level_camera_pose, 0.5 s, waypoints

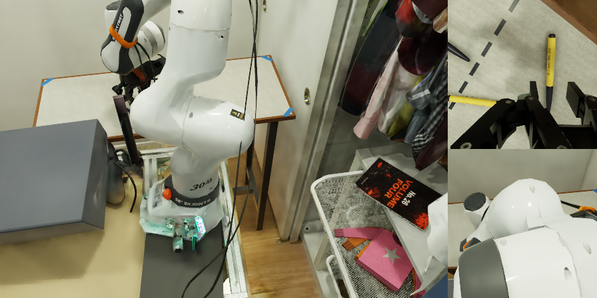R -291 896 979, 0 100 0, -72 -1 -69, 38. Camera 932, 0 76 65, 100 0 0
R427724495500600500428499431038

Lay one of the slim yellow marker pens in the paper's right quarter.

R425724496500600500430499429038
